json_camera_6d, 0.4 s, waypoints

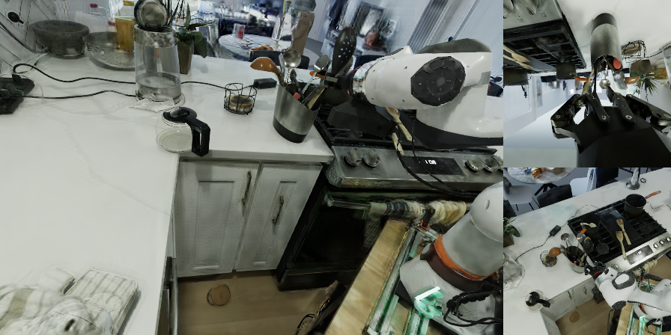R 233 -227 681, -9 -30 95, -97 -18 -15, 36. Camera 439, 17 -77 -62
{"arm": {"position": [0.233, -0.227, 0.681], "rotation": [-0.221, 0.936, 0.272, -0.971, -0.185, -0.154], "gripper": 0.036}}

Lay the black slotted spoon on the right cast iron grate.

{"arm": {"position": [0.228, -0.246, 0.742], "rotation": [-0.202, 0.951, 0.233, -0.969, -0.159, -0.188], "gripper": 0.036}}
